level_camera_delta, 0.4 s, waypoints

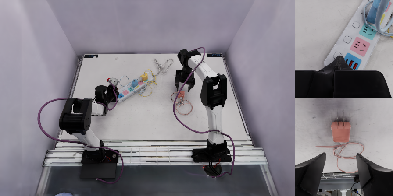R 208 863 582, 0 100 -1, 99 0 -14, 61. L -217 897 578, 33 43 84, 93 0 -37, 0. Camera 946, -2 86 51, 100 2 0

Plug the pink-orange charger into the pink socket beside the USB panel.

R500522498500500500505 L500524482488500501500
